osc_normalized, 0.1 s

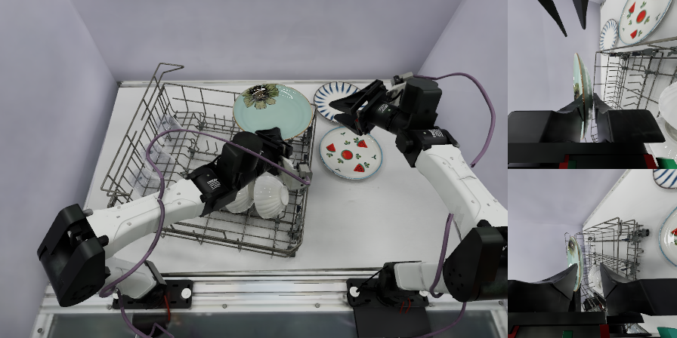R 398 -173 275, 77 54 -34, -9 -43 -90, 47. L 327 -17 261, 68 -68 -27, -37 0 -93, 13. Camera -111 44 856, 50 0 -87, -1 -100 0

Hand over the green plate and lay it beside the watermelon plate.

[-0.022, 0.018, 0.014, 0.007, -0.002, 0.011, -0.06, 0.000, 0.000, 0.000, 0.000, 0.000, 0.000, 1.00]
